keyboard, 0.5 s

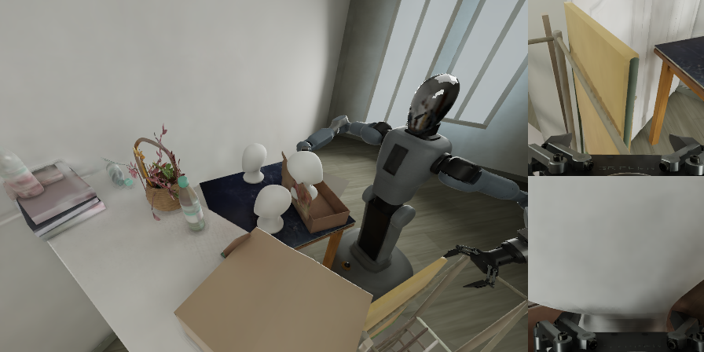R 235 806 992, -11 35 -93, -99 1 12, 92. L 659 718 405, -83 56 -4, -5 0 100, 103. Camera 1010, 0 59 80, 100 0 0

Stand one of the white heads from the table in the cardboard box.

R> d73 f18 s58 q12 x41
